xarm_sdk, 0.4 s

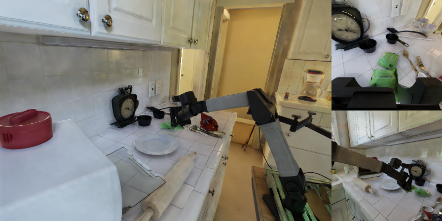R 415 -415 53, 41 -74 -53, -88 -48 0, 56. Camera 492 520 450, -1 -95 -31, -100 0 6
arm.set_servo_cartesian([414.8, -415.5, 53.0, -179.7, -57.7, -61.3])
arm.set_gripper_position(647)

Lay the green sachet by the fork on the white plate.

arm.set_servo_cartesian([450.3, -349.3, 67.2, -181.4, -58.5, -47.4])
arm.set_gripper_position(617)
